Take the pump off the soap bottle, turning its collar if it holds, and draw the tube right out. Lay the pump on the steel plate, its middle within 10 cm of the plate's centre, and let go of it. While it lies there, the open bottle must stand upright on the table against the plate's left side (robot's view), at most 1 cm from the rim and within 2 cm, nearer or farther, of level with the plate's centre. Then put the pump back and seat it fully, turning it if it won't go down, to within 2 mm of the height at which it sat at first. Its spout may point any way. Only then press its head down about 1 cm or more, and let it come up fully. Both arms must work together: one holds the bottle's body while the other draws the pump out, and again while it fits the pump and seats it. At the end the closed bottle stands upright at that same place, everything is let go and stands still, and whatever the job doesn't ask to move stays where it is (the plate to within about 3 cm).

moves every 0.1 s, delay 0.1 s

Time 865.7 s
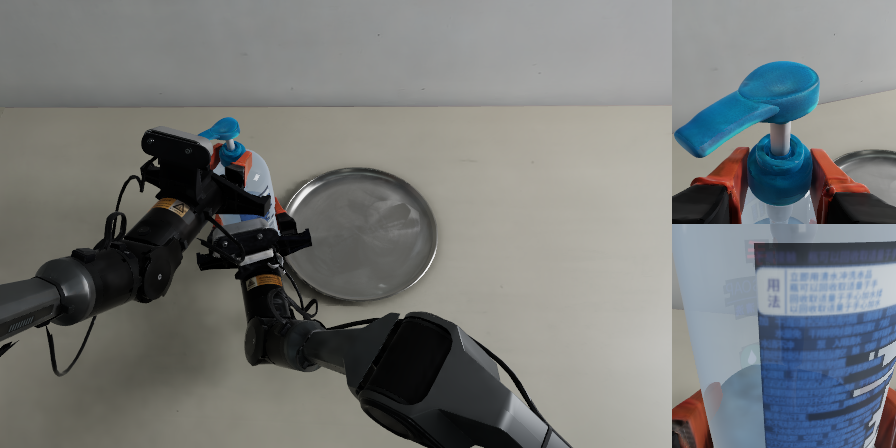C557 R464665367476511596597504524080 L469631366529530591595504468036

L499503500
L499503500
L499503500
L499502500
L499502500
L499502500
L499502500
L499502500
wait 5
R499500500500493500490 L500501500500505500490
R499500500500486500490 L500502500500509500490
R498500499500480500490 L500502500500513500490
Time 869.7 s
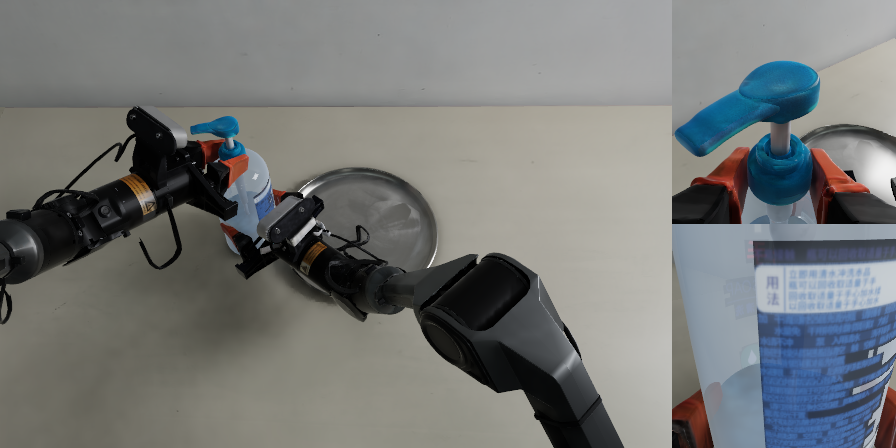C557 R464665365426511566567505574080 L469631365561533572576502435036

L502494500
L502494500
L501494500
L501495500
L502495500
L501495500
L501495500
R499492501501500501490 L502493501503501499490
R498483502502500502490 L502491501504501499490
R497475498503499503490 L502484497504500498490
R495468495504498504490 L501477494504500498490
R492471484503496503490 L497480484503497498490
R489477476502494503490 L493487476501495498490
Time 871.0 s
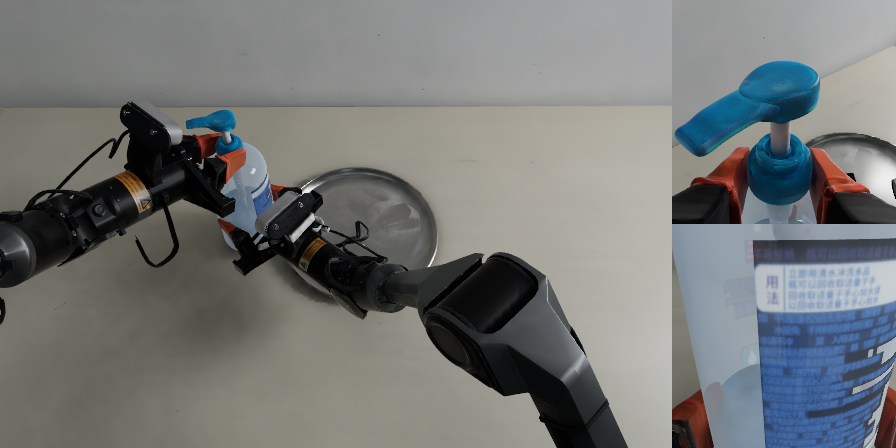C557 R463660364425509566566504575080 L469626364561530573576504435036

R486485465500492503490 L490495467500493499490
R484489460500491503490 L488499462500492499490
R486490464500492504490 L490500467501493499490
R486490464501492504490 L490500467501492499490
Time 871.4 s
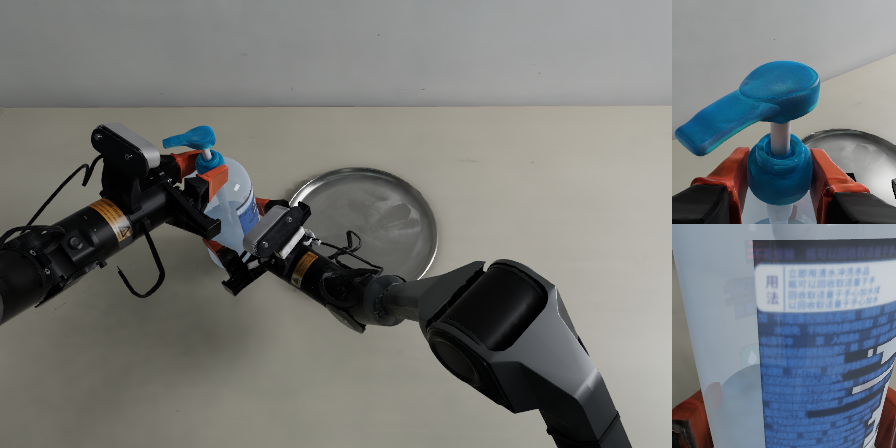C557 R459658353420510559560504580080 L464624354555529578581503442036

R486490462501491504490 L490499465501492499490
R486489462501491504490 L489499464501492500490
R485491460501491503490 L489500463501492499490
R485492459500491503490 L489501462501492499490
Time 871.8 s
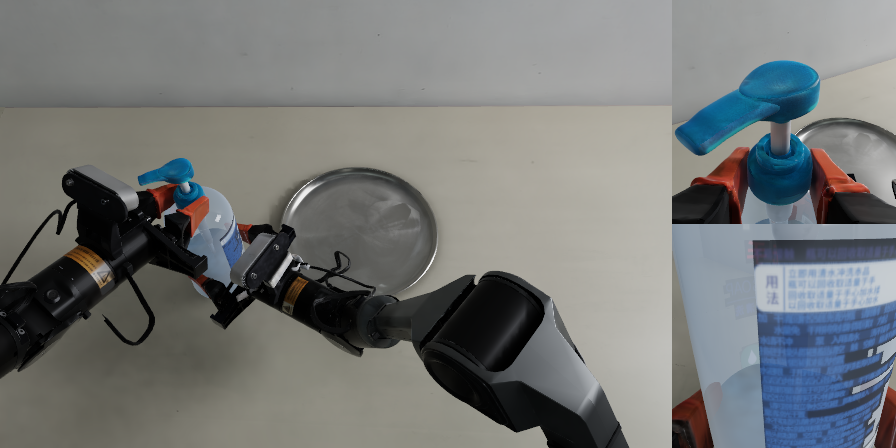C557 R454658341415510551552504585080 L460624342547529583587503450036

R487493465500492503490 L490502468501493499490
R487494466500492504490 L490504470501493500490
R488495468500493504490 L492504472501494500490
R490494475500494504490 L494503479501496500490
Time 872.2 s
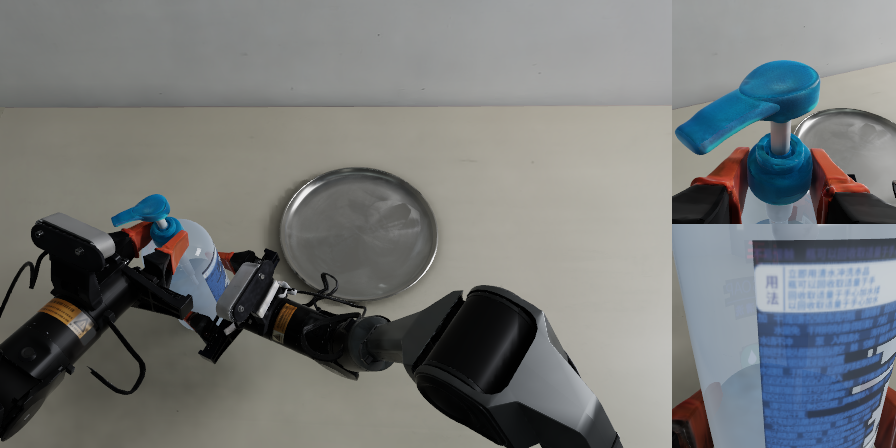C557 R449659328410510542543504590080 L455625329538529588591503460036

R492497480500495504490 L495506483501497500490
R493498484500496504490 L497507486502498501490
R494498488500497505490 L499507490
R496500492500498504490 L500509494500499502490
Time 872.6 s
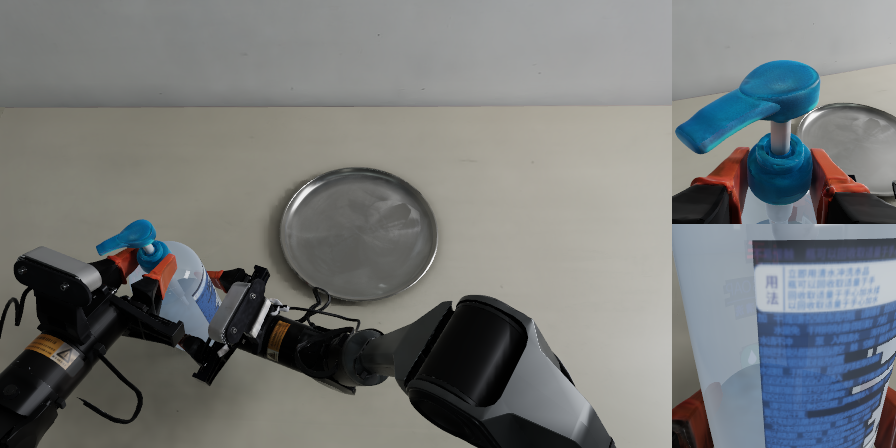C557 R448661322408511539539503592080 L453627324535528589593502463036

R497500495499499504490 L501508497
R498501496500499503490 L501508498
R498500497 L502507499
R499500498500499502490 L503506499500501502490
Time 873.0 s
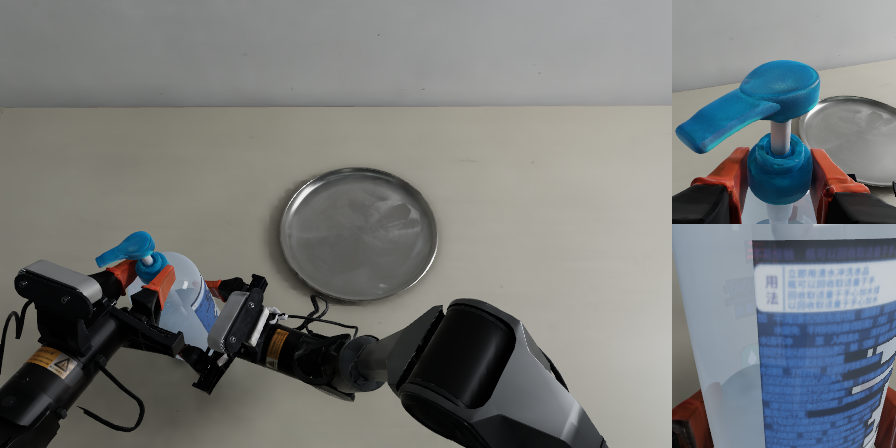C557 R447663320408511537538504592080 L452629322533530590594502465036

R500501499 L503506500
R500502499499500501490 L502507500499501503490
R500503499 L503507500499502503490
L503505501499502503490
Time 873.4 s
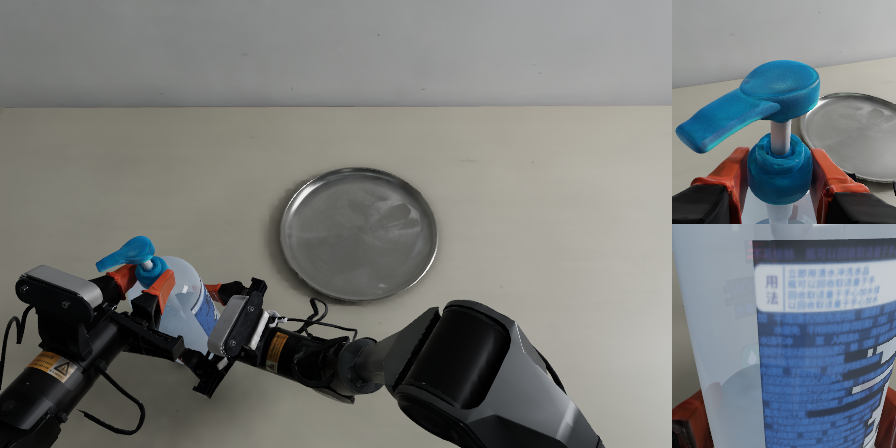C557 R447665320408512537538505593080 L452631322533530590594502465036

L503505501499502502490
L503505501
L503505501499502502490
L503504501500502502490
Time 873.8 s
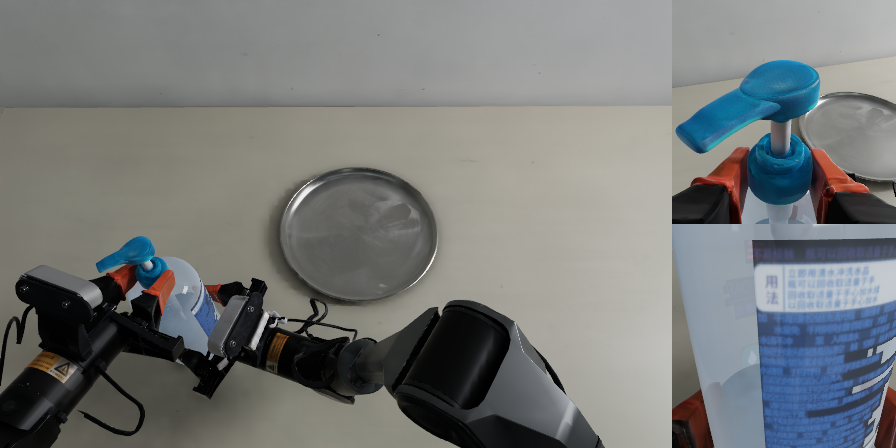C557 R447665319408511537537505593080 L452631322533530589594502465036

L502504501
L502502501
L501502500
hold
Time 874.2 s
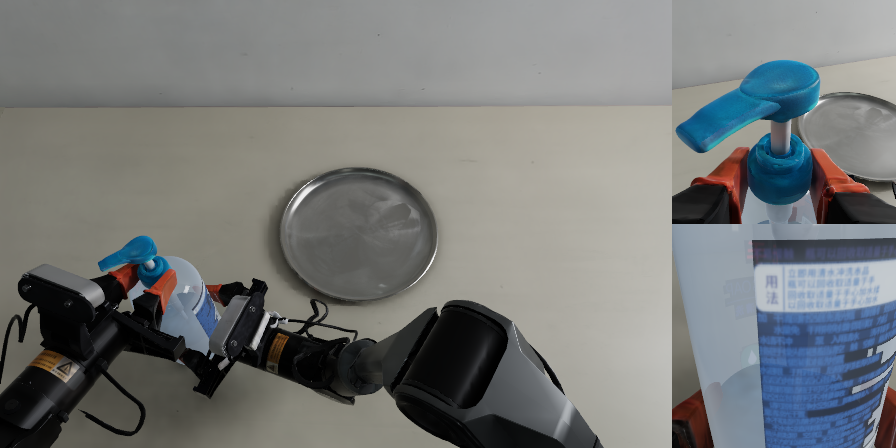C557 R447665320408511537538506592080 L452631322534530589593502464036

hold
L500501499500500501540
L500501499500500501540
L500502500499500501540
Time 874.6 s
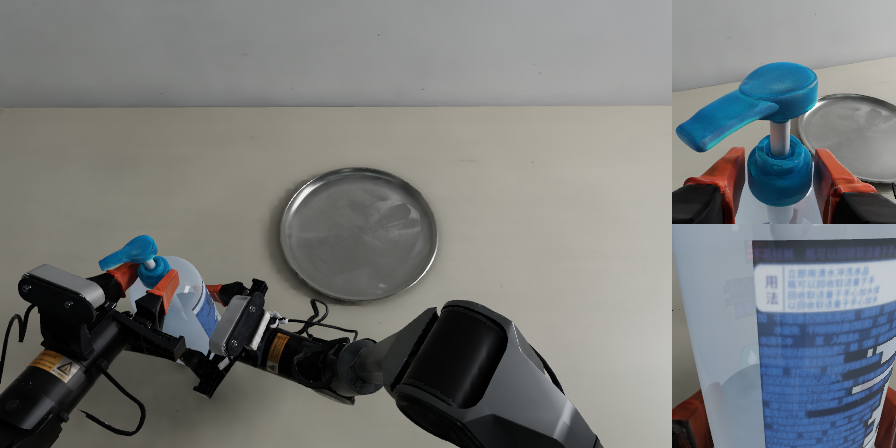C557 R447665320408511537538506592080 L452630322534528590593504463052

L500507498496499500538
L500508498495499499523
L500508498496500500510
L500506498497500500500
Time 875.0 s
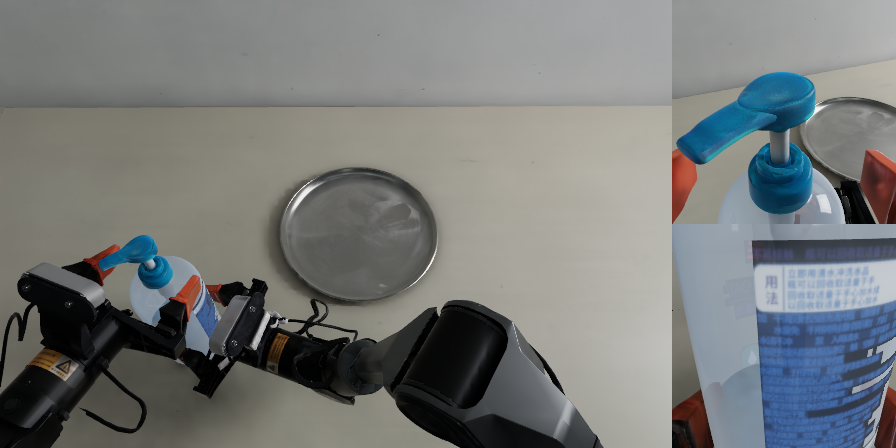C557 R447665320408511537538506592080 L452630323534528590593505464099

L500503499
L500502499
L499498500496500501500
L499494500494500501500
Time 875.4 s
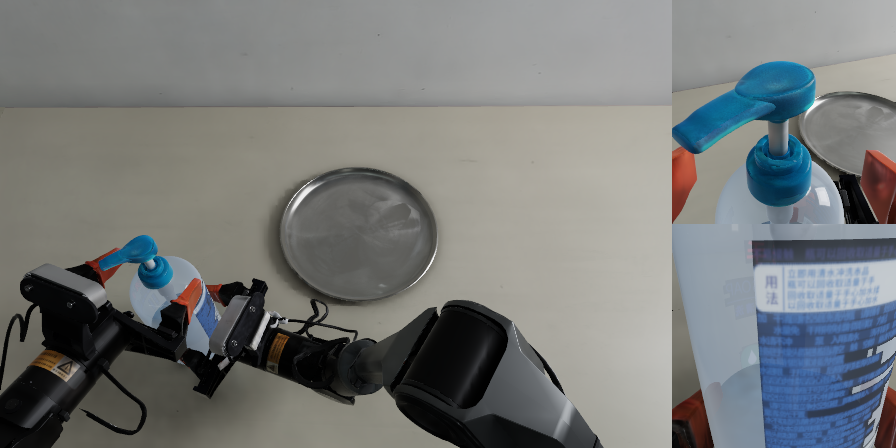C557 R447665320408511537538506592080 L452631322534531589593504464099

L499491500489499503500
L499488499486499504500
L499489498482499506500
L499492497479499507500
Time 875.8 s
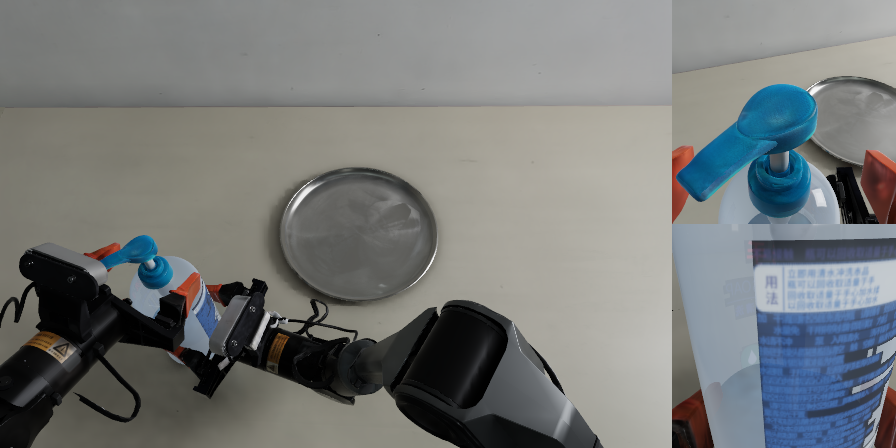C557 R447665320408511537538506592080 L452628323532543585593503464099

L498495497478499508500
L498497497477499508500
L499501498476500508500
L500505499476500509500
